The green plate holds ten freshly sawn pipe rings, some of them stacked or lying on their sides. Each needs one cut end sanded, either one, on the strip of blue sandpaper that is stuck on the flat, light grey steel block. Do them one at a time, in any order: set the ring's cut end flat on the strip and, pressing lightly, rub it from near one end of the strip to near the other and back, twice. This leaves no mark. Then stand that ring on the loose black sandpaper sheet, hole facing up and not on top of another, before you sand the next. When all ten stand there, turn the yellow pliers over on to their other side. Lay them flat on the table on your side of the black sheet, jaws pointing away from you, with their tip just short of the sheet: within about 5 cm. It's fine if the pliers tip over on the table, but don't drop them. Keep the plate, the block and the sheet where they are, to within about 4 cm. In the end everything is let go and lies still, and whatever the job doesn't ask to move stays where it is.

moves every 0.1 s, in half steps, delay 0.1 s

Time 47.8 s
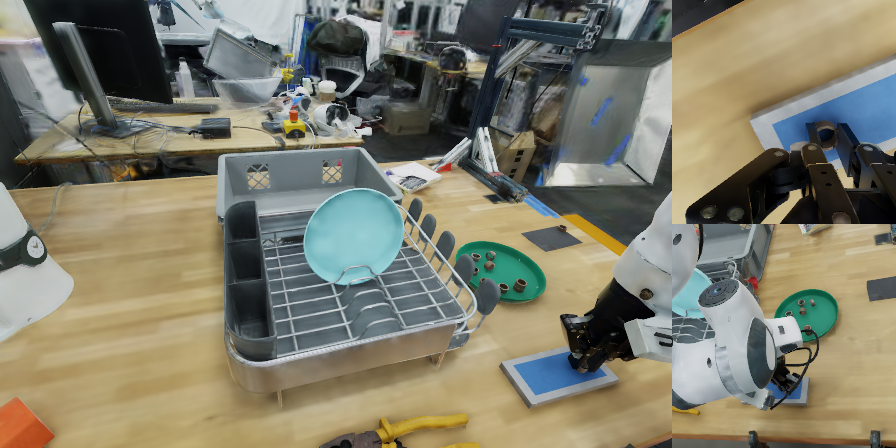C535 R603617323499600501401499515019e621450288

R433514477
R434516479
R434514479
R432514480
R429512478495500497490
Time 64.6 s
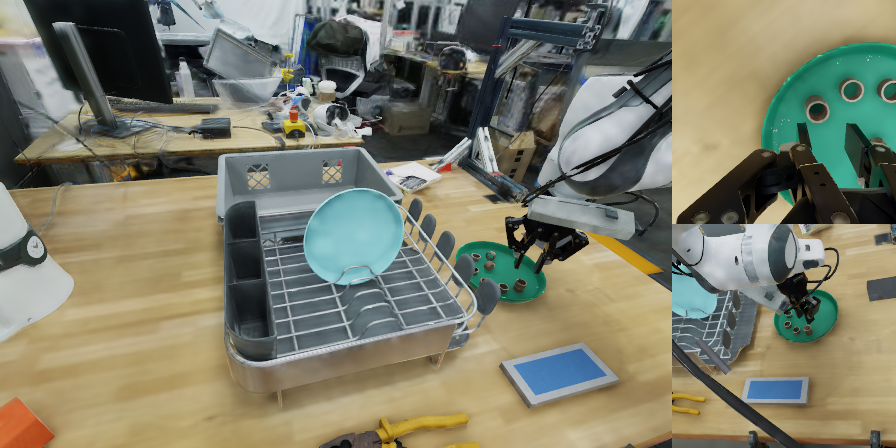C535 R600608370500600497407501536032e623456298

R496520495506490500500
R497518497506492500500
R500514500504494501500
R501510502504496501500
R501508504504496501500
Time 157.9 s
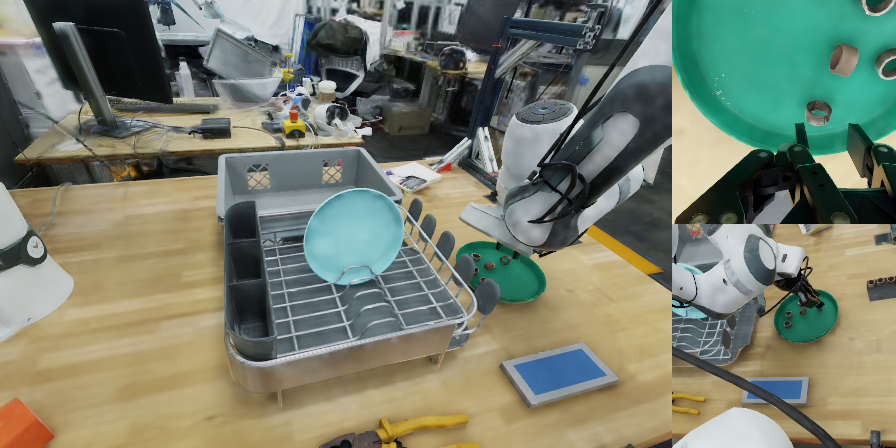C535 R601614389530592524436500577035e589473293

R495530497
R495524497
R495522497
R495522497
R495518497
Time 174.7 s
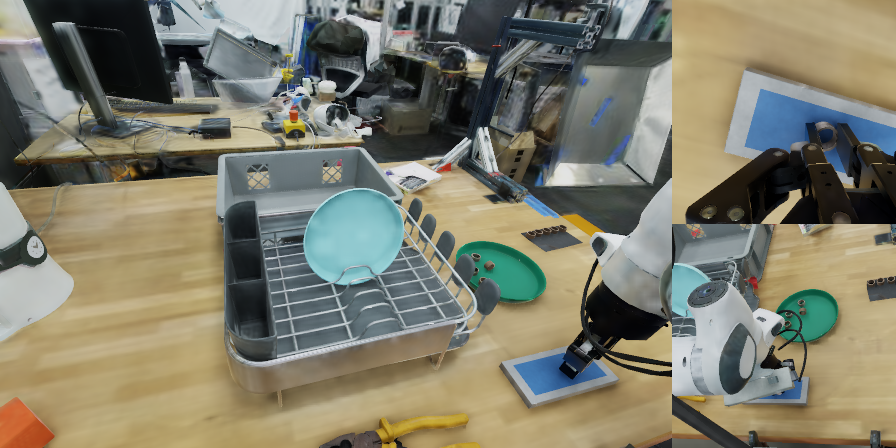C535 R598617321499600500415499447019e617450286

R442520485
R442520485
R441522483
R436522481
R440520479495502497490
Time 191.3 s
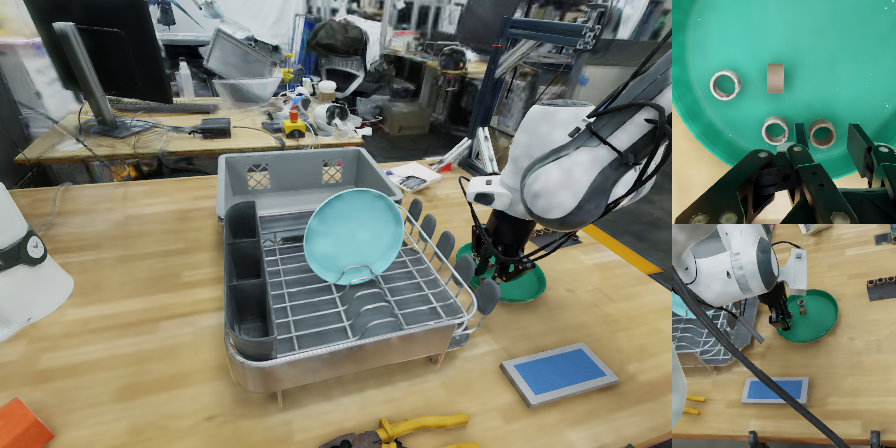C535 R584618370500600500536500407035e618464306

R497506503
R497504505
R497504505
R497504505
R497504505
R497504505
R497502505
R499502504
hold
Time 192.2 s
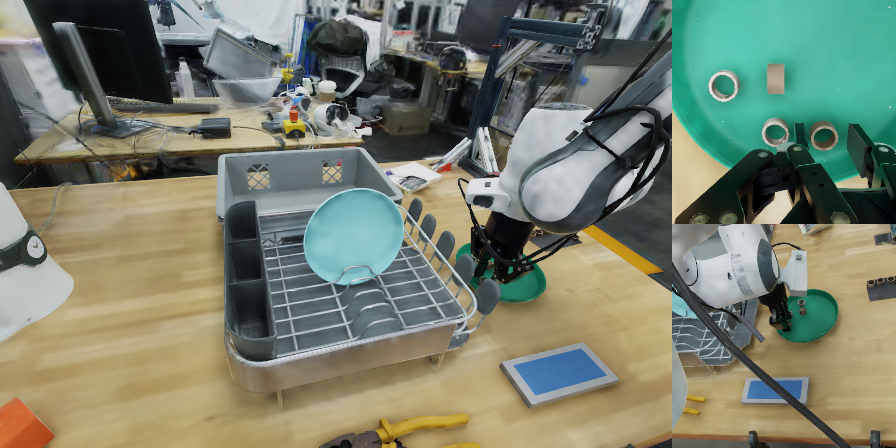C535 R583619370500600500536500407035e618465306

hold
hold
hold
R499498498500498500465
R499498498500500500465
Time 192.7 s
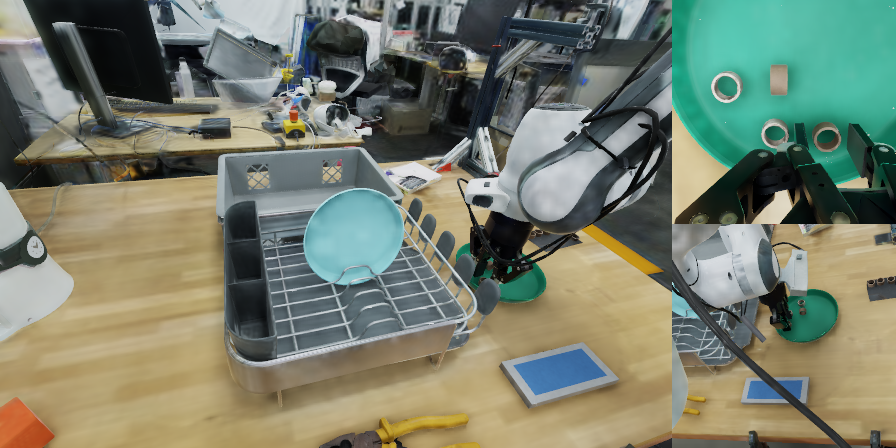C535 R583619370500600500536500407033e618465307

R499498498500500500468
R499498498500500500478
R499498498500500500481
R499498498500500500481
R499498498500500500481
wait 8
R502474499
R502448499
R517428472500506500490
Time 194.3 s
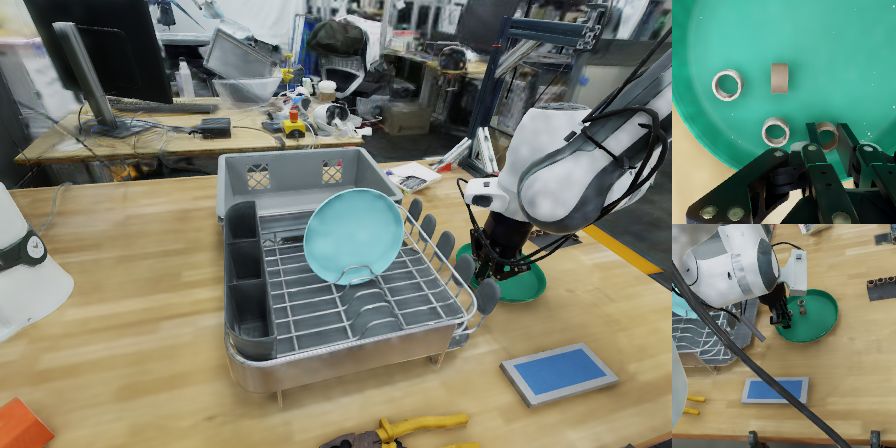C535 R583619371500600500536500407019e618464306

R535414438498514501490
R549426407496518499490
R559442392494520500490
R560458390496518499490
R561474393496520501490
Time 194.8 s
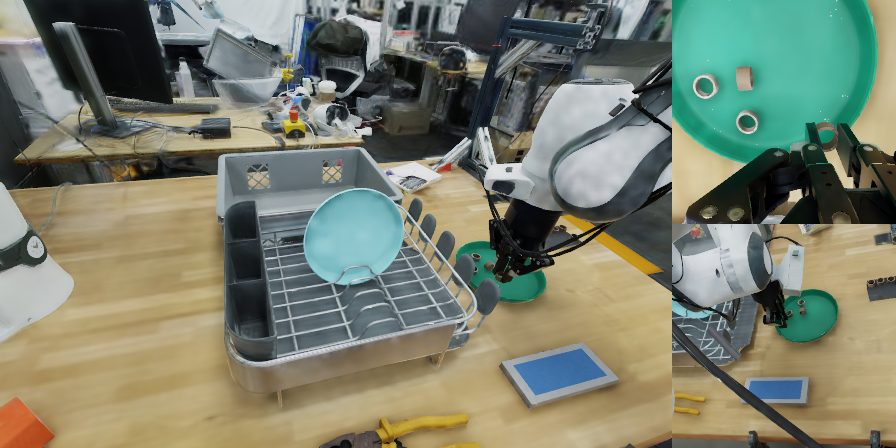C535 R587609362500600501529501404019e621456297

R561482398499520502490
R558486403501520502490
R556490405501520502490
R556492405501520502490
R553494408503518503490
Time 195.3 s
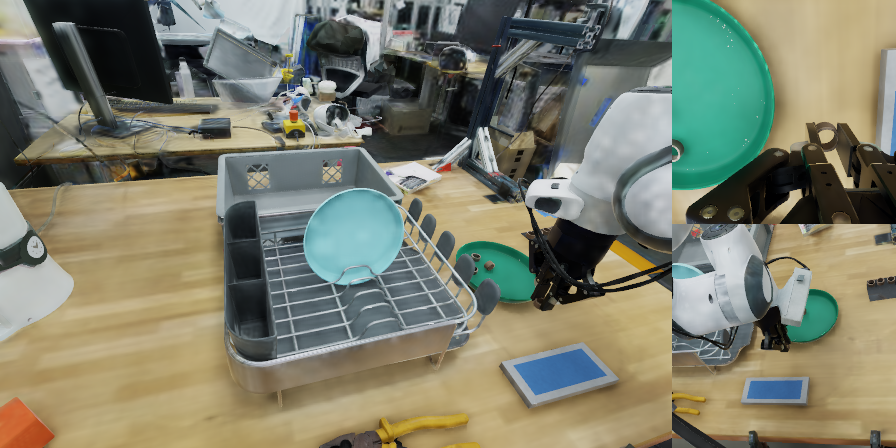C535 R597608345501600499518499402019e625449288

R552502413503518503490
R548506420502518501490
R543510430502516501490
R536508444502514501490
R524504460502510501490
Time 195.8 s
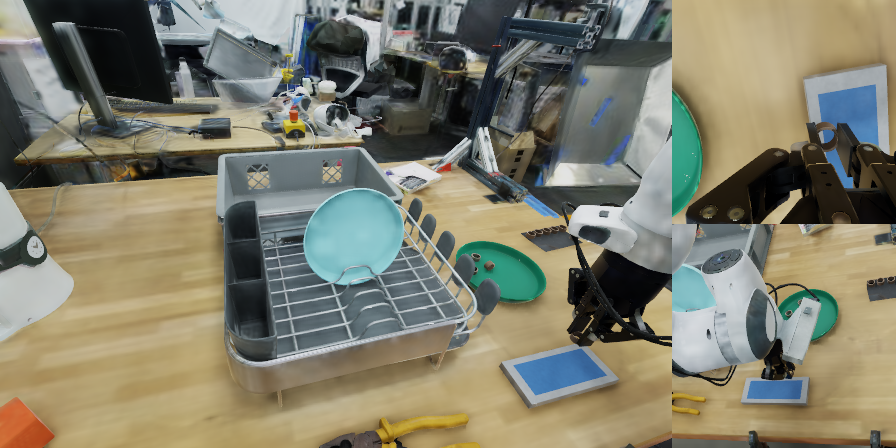C535 R605610331500600499508499400019e627447284

R516508475501508502490
R508512485501506502490
R506516492
R505520495
R505526495
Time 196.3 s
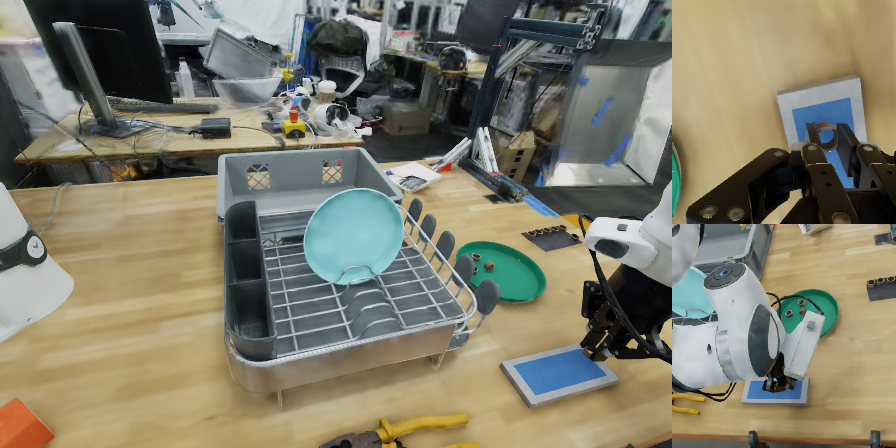C535 R608612326500600500504500400019e627447285

R505528495500504500490
R505530495
R503526497
R502520499
R501514502
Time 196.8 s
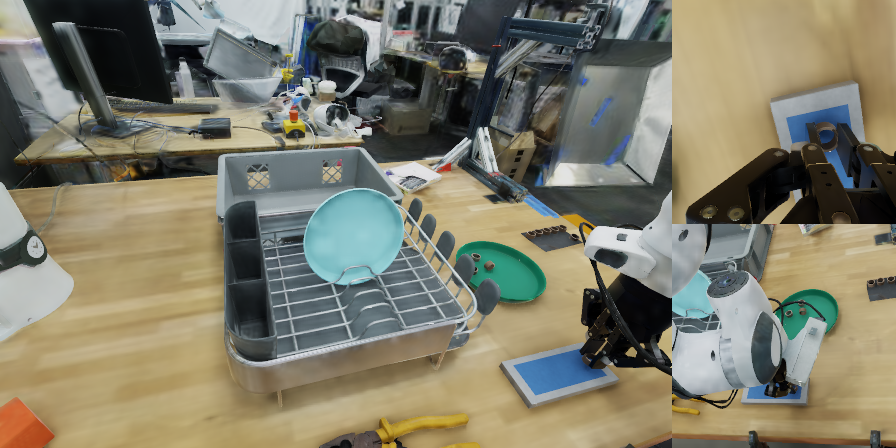C535 R608615325500600500504500400019e626449288

R501510504
R499508504
R499508504
R499508504
R499508504
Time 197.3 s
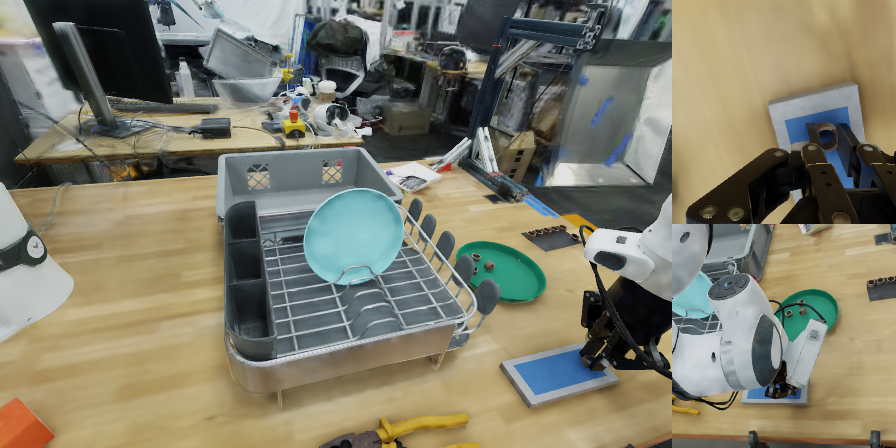C535 R608616325500600500502500400019e625449289

R501506504
hold
hold
hold
hold
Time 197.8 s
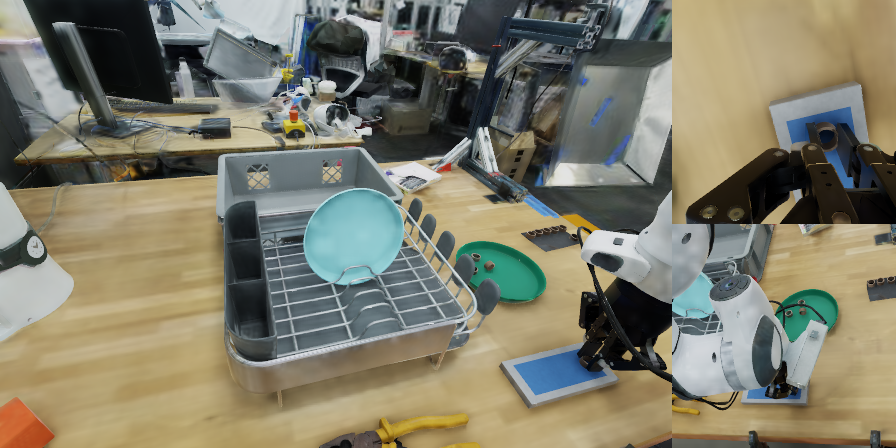C535 R608617325500600500502500400019e624450290

R502502499
R502506499
R483510490
R464514481
R448514477
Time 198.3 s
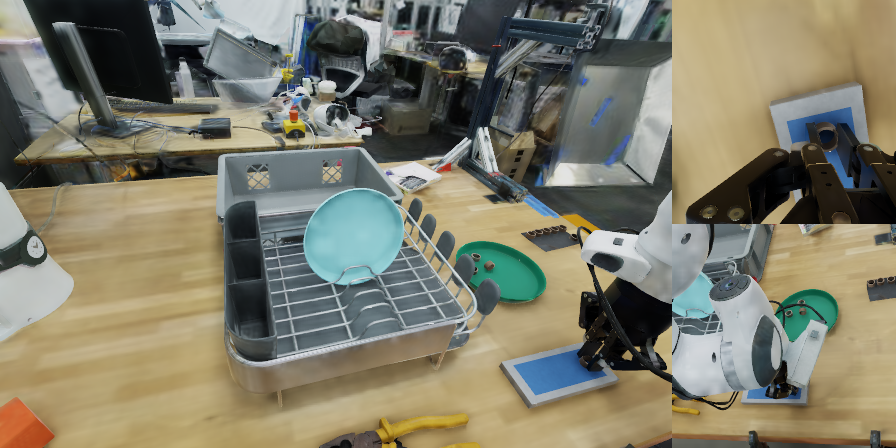C535 R608617325500600500502500400019e624450290

R432512471
R425512469
R424510467
R429510468
R431512468
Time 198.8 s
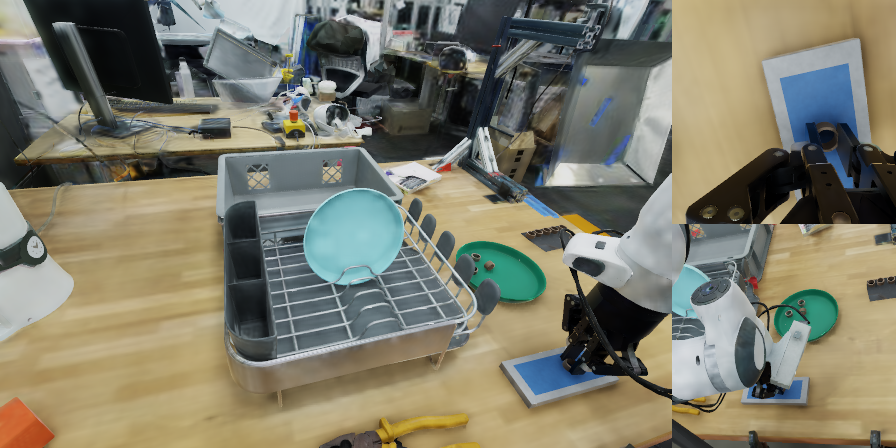C535 R599617323500600501504501400019e619451288

R433512467496504499490
R433512467496504499490
R433510467496504499490
R433508467495504497490
R441508469495504497490
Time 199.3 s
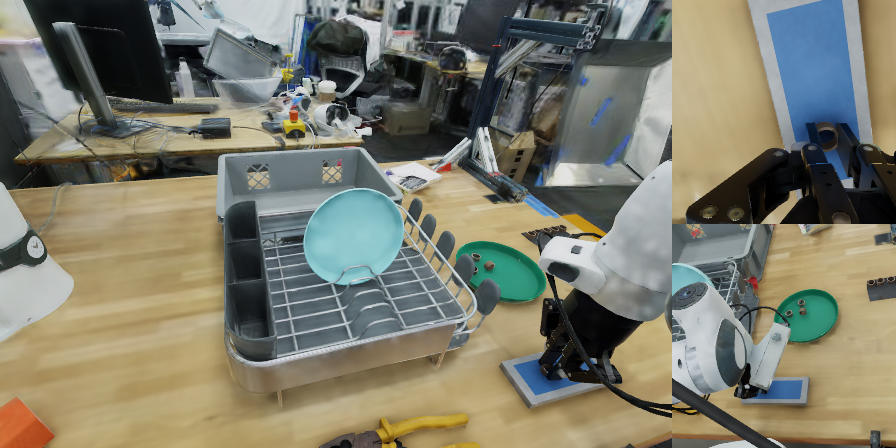C535 R589617321499600503504503400019e614451285

R453508472493504498490
R498504484493506498490
R538498495493506496490
R558498500493506498490
R574496504493506498490
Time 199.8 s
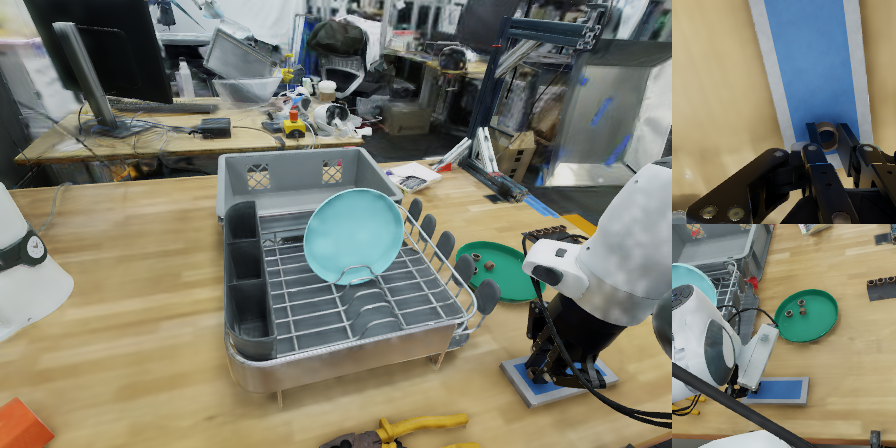C535 R584617320498600503504503400019e612451284

R585496505493504498490
R588494502493502498490
R584492497495500497490
R579492494495498497490
R574496492
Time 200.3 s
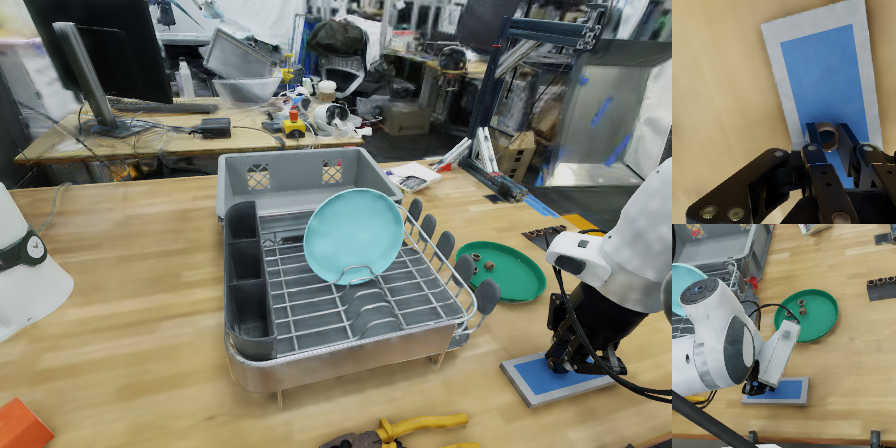C535 R595617324499600502501502400019e617451287

R575496493
R577498495
R578498497
R571498493
R559496490
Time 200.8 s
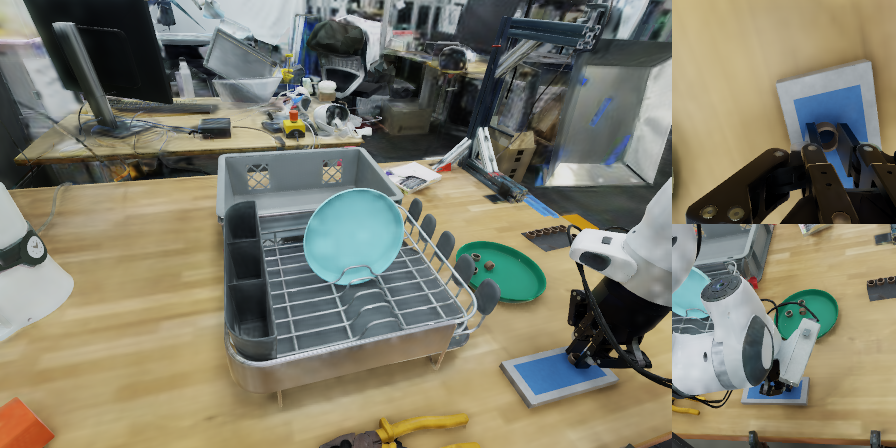C535 R606617327500600502502502400019e622451289

R516496477
R476498465
R454500461
R438500457
R429498455
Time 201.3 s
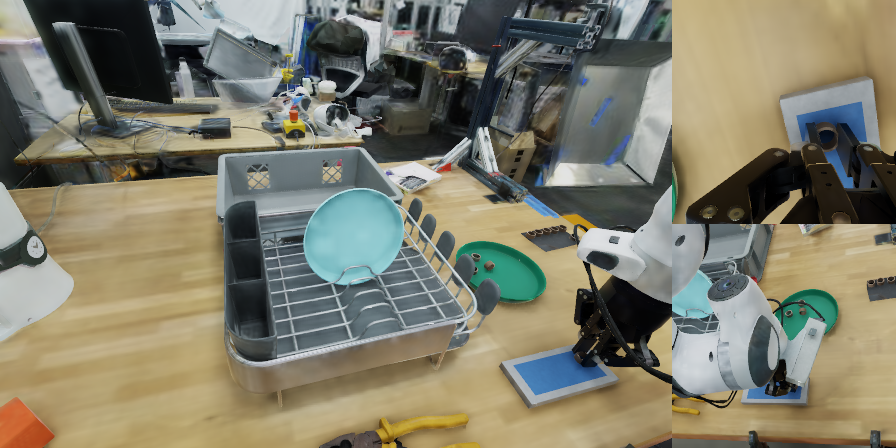C535 R606617327500600502503502400019e622451289

R430500459
R434500465
R437502470496506499490
R440504473496506499490
R440506473496506499490
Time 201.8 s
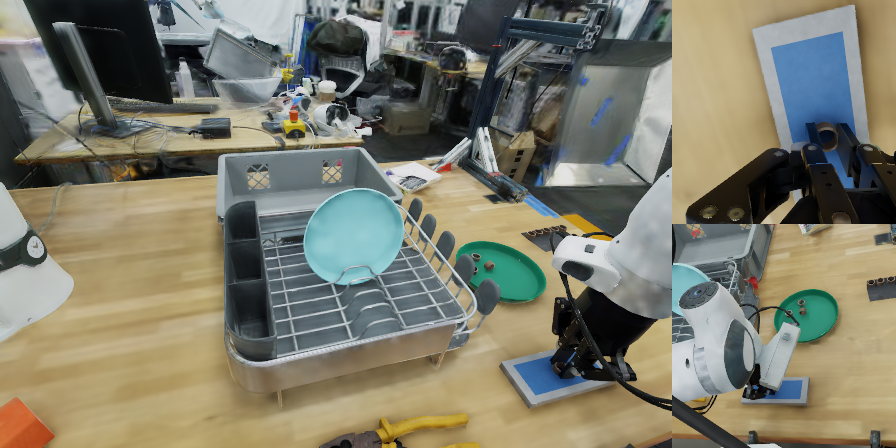C535 R594617322499600502504502400019e616451286

R440510473495504497490
R437512470493504498490
R444514472493504498490e472510497
R451510472493504498490
R493502483493504498490
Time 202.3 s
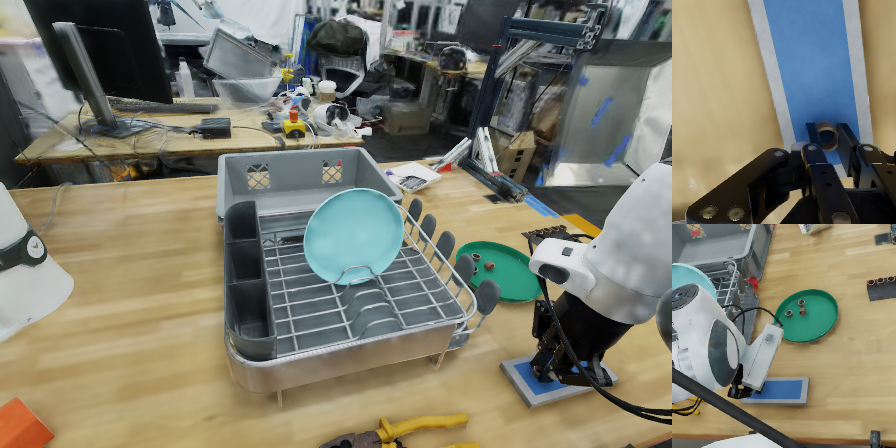C535 R586617320499600503504503400019e612451285

R531496491493504498490
R551496498493504496490
R567496502493502496490
R580496503493502496490
R585496501493500498490
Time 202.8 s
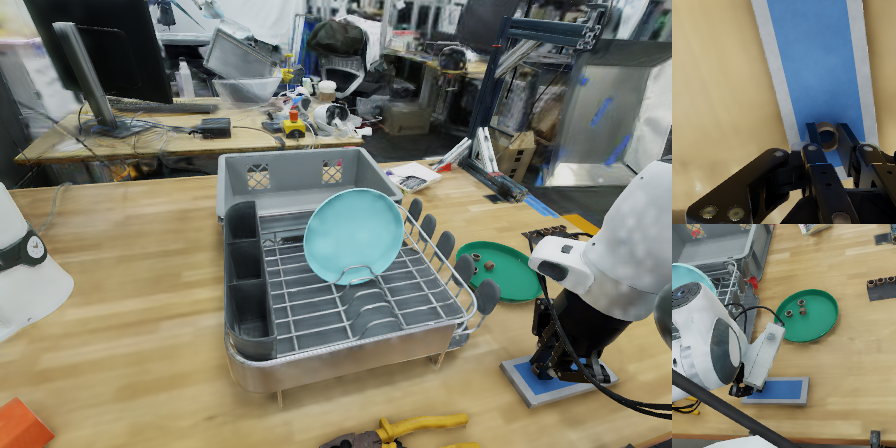C535 R588617322499600503502503400019e613451285

R586494496493500498490
R584494495493500498490
R579494492
R572494490
R556490486
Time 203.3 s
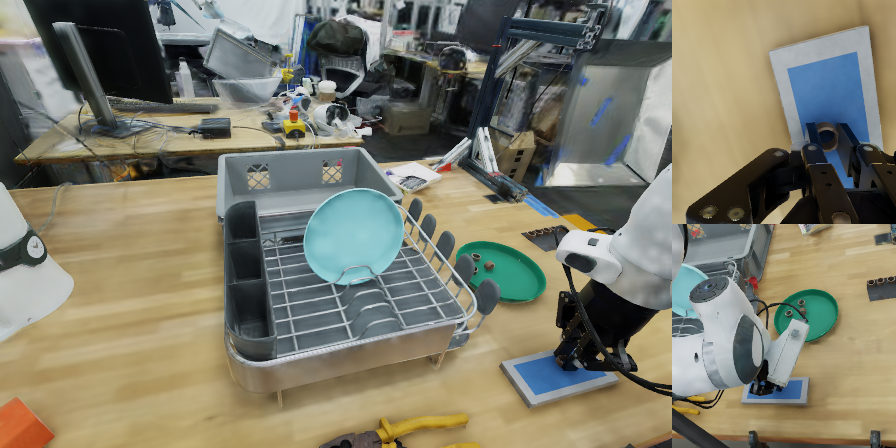C535 R600617326499600502502502400019e619451289

R550490486
R543490484
R539490485
R537490483
R533488484
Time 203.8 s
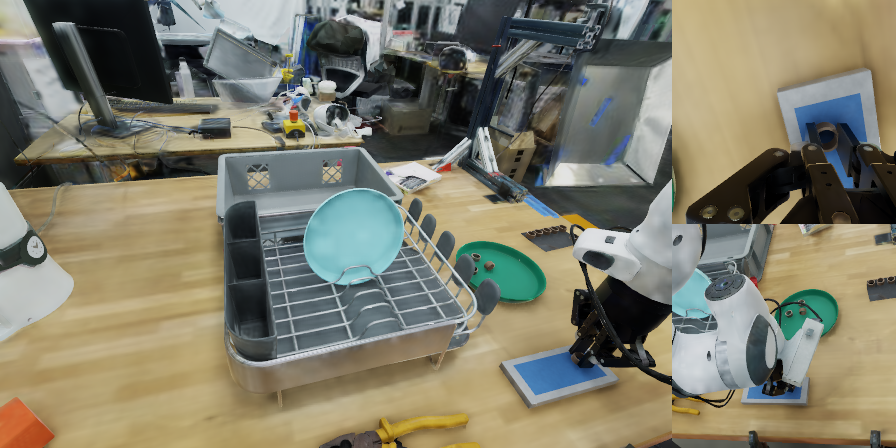C535 R606617327500600501502501400019e623451290

R531490485
R531490485
R529490484
R524490483
R517490481
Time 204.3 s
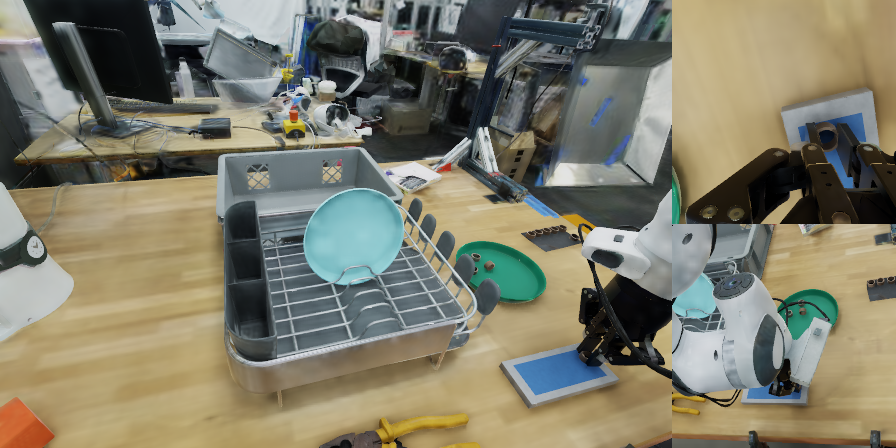C535 R610617328500600501502501400019e624450290

R513492480
R511492480
R500500500500500500490
hold
hold
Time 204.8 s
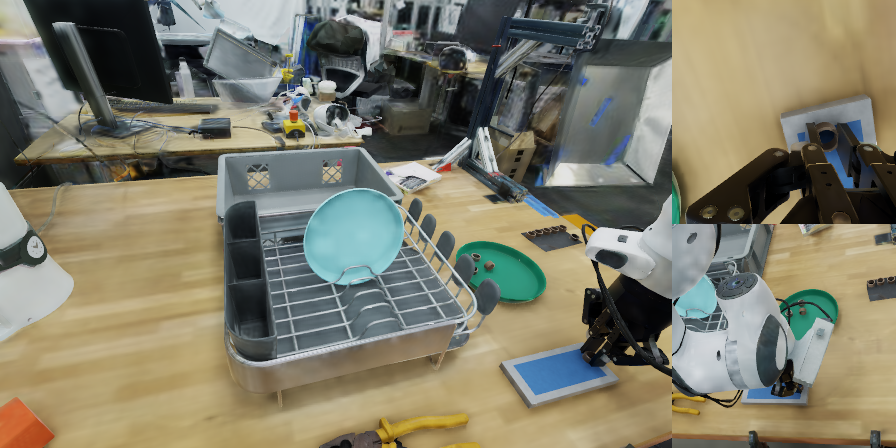C535 R611617327500600501502501400019e625450290

hold
hold
hold
hold
hold
R499470502
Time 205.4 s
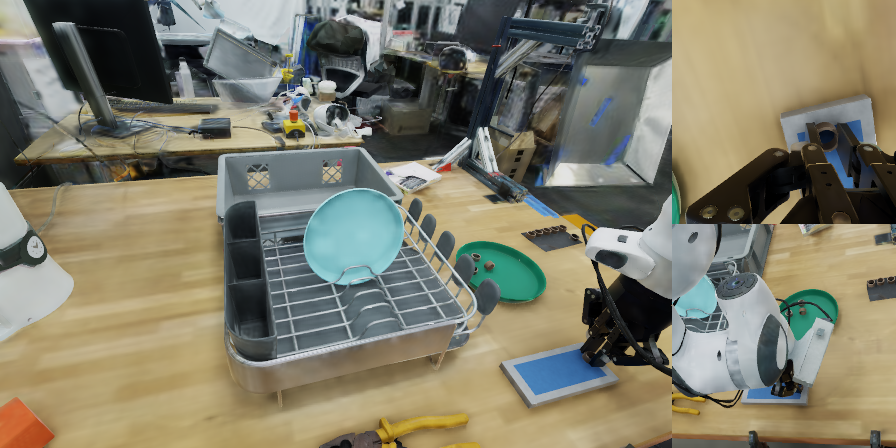C535 R611617327500600501502501400019e626450290

R500442506
R511434532500496500490
R523432554500492500490
R537438573500488500490
R536454563498490501490
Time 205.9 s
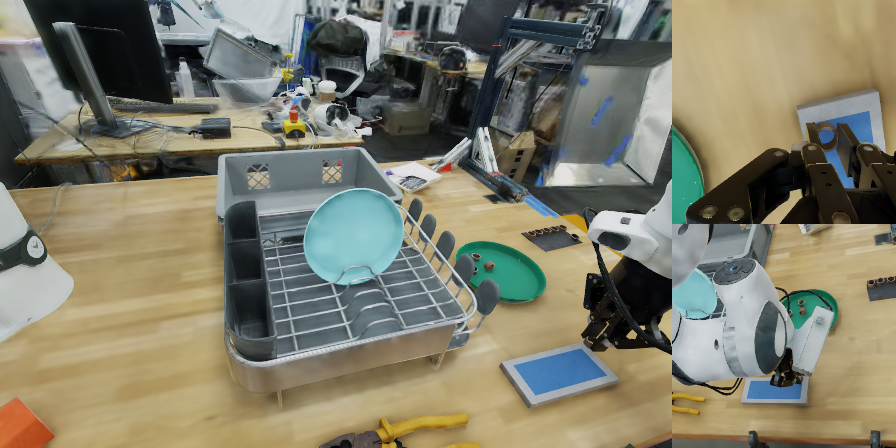C535 R611611332500600502503502400019e628447285

R537468566498488499490
R535478571496488499490
R535482580496486499490
R530488569496488499490
R533494572496486499490
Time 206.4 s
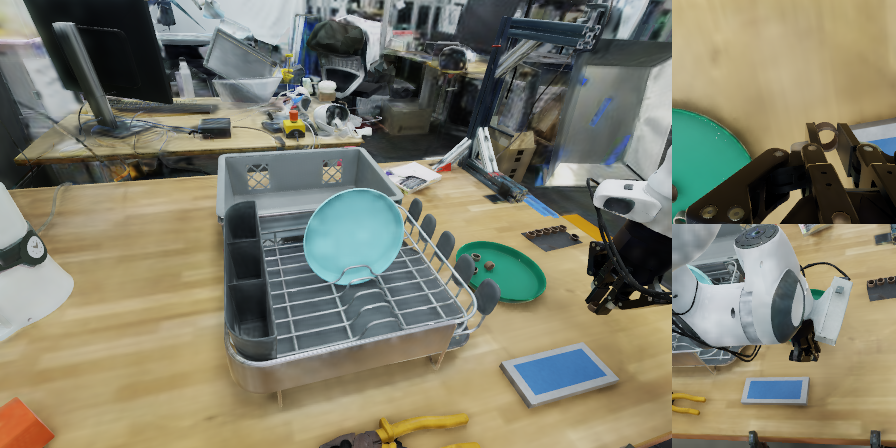C535 R618605345500600503507503400019e633446284

R534502576494486500490
R539504587494484500490
R533506574494488500490
R534508576494488502490
R532508578494486502490
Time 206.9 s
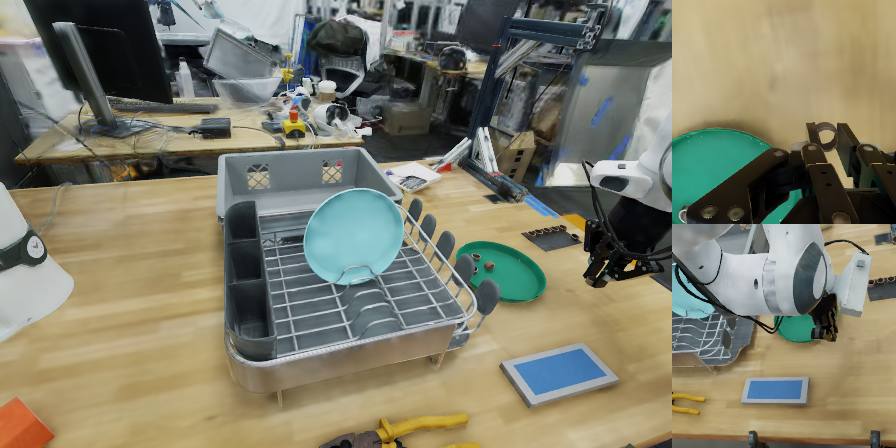C535 R625603359501600503513503401019e635448289

R535508588494486502490
R527508573494488502490
R526510578494488502490
R527512580494486502490
R531510589494486502490
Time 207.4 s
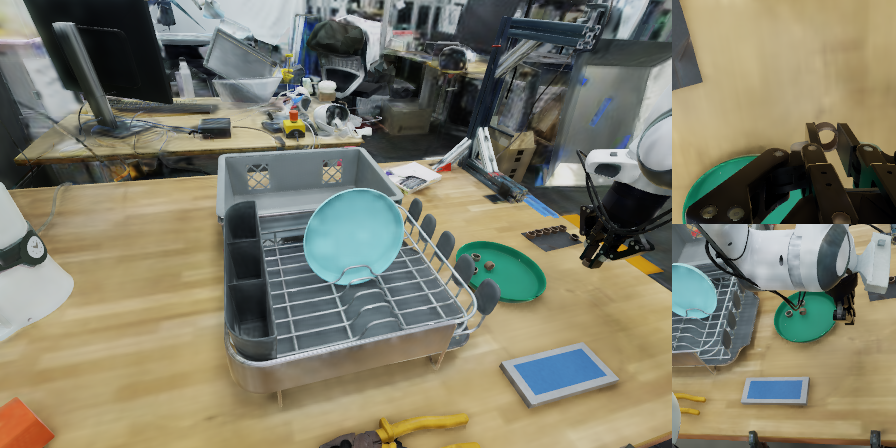C535 R631604372501600502518502402019e637452295

R527510575494488502490
R529512579494488502490
R529514581494486502490
R532516591495486504490e528548556
R526514576497488503490e526542549
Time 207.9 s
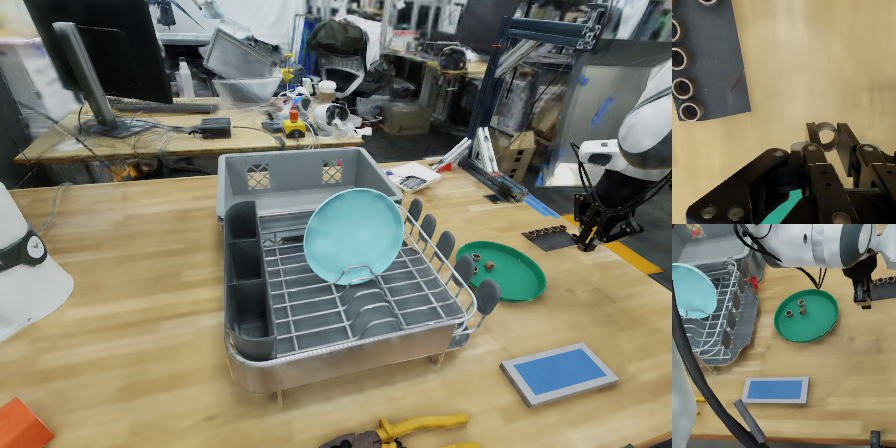C535 R637604386501600502523502403019e639457303

R526518578497486503490
R523522581495486504490
R521524590495484504490
R513520577495488505490
R514532571495488505490
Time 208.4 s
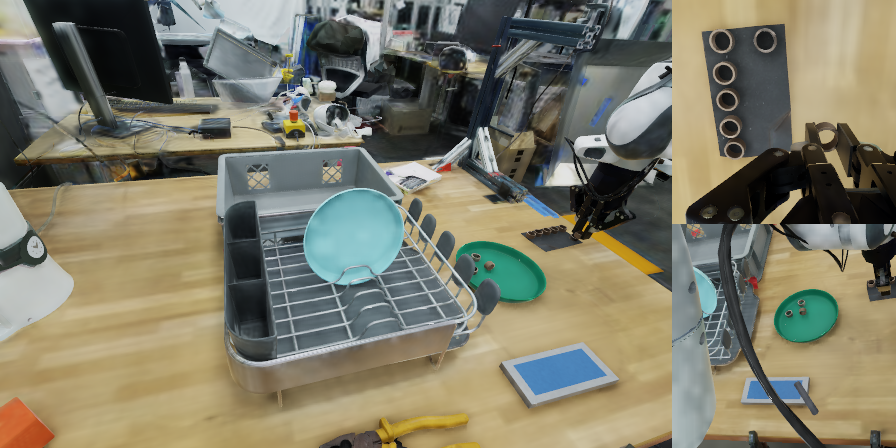C535 R644607399502600502529501404019e642464310

R511540561495488505490
R509542556495488505490
R506540550495490505490
R501532539495490505490
R500526529495492505490
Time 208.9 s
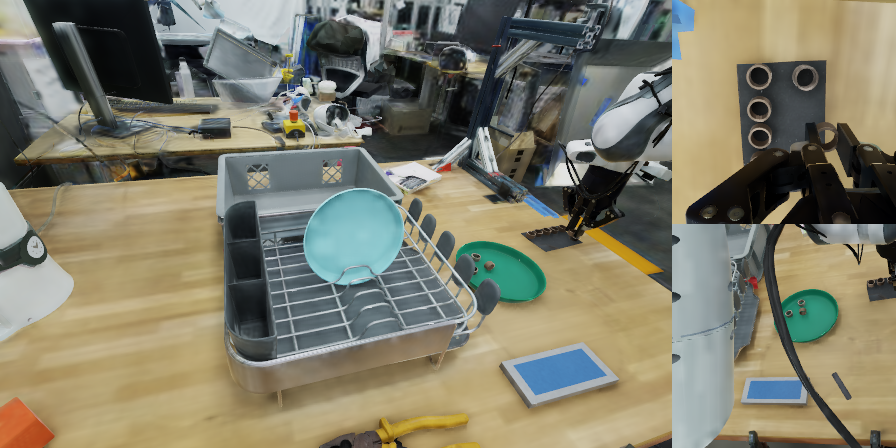C535 R649613408503600502532501405019e644472317

R497522519496494507490
R497520513496494507490
R498518509496494507490
R498518507498496507490
R496518507498496507490
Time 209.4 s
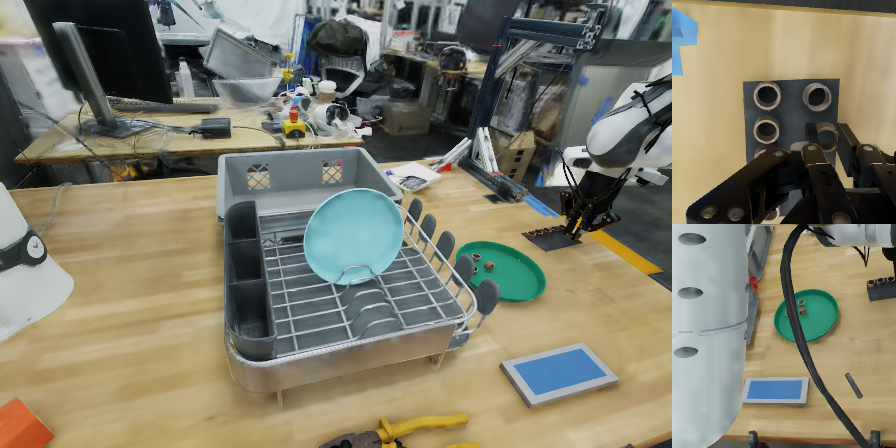C535 R651617410503600501533500406019e646477320

R494516508498496507490
R491512511498496507490
R489506511500494506490
R489502511500494506490
R486500510500496506490
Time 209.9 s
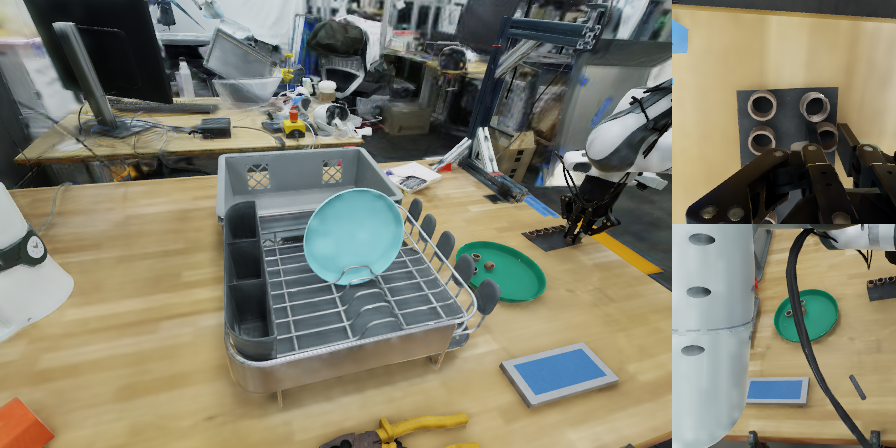C535 R652619410502600500533499406019e646478320

R488500510500496506490
R490502507499496504490
R493502504
R496502499
hold
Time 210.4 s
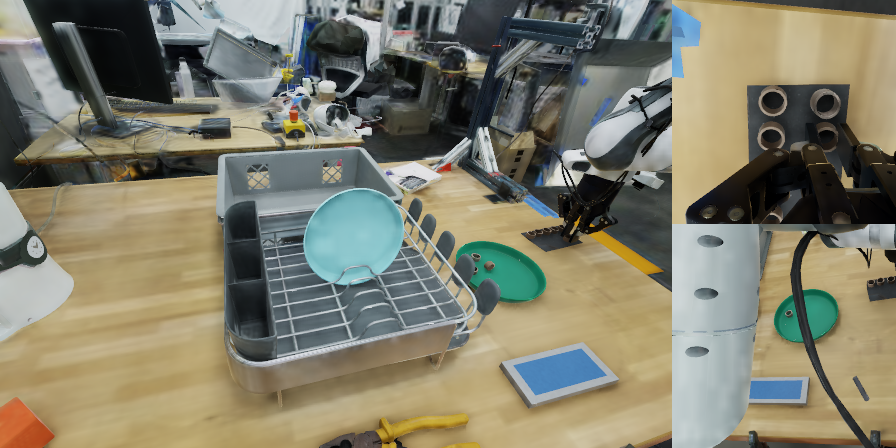C535 R651619412501600501535500407019e647479321

hold
hold
hold
R498498499501502502516
R500500500501502502516
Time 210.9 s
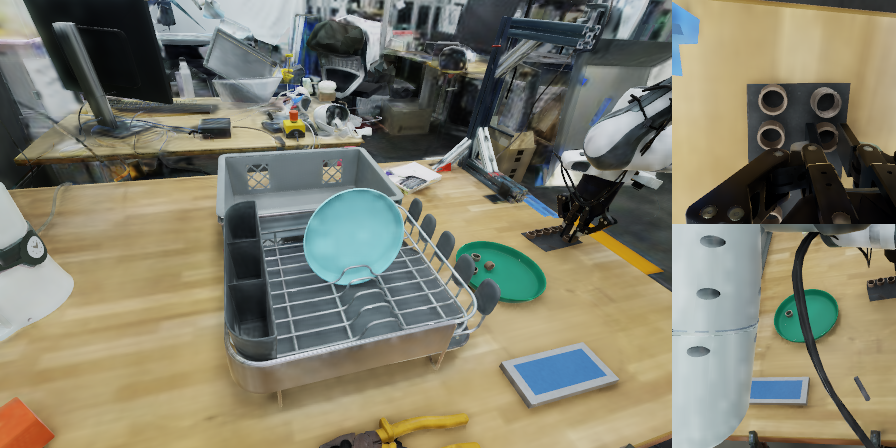C535 R651619411500600500536500407019e647479321

R499490498500500500516
R501480496500500500508
R496450493
R491422490500502500500
R465418479500506500500
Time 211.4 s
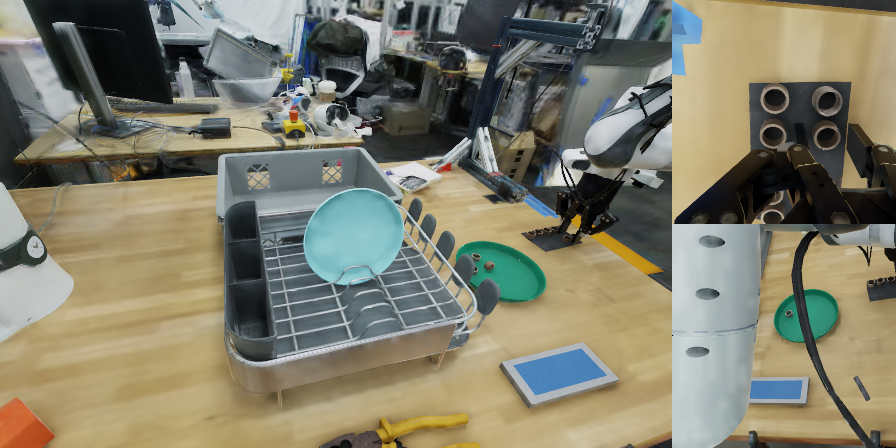C535 R650618412500600500535500406035e647478320

R442424462500510500500
R423440447499514498500
R435460446497512497500
R430472443497514497500
R430476443499514496500
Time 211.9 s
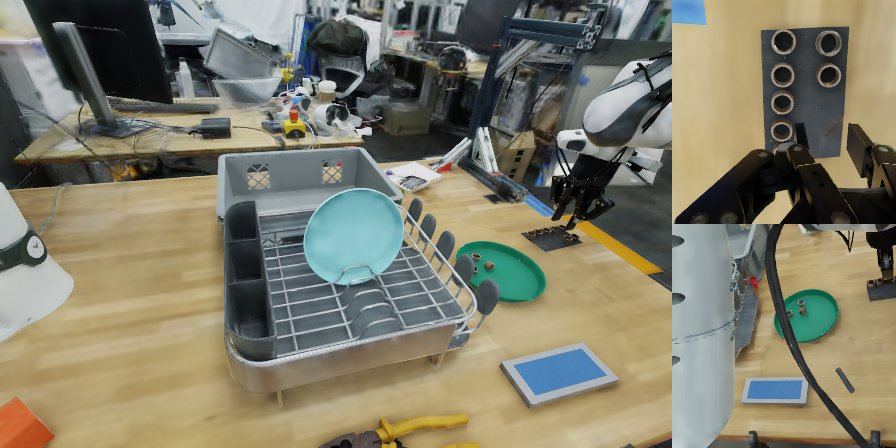C535 R640608410498600500532501405035e643471316

R425478440499516496500
R440478450501514498500
R436478451503514497500
R435480452503516497500
R425482448505518496500
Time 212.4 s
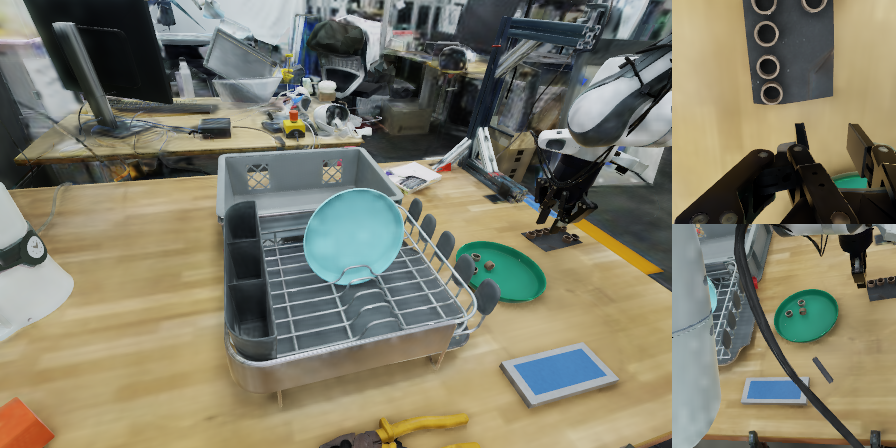C535 R626606403498600497527498404035e638467313

R440484457505516496500
R436486456506514498500
R436486456508516498500
R427488454508518498500
R443488460507514496500
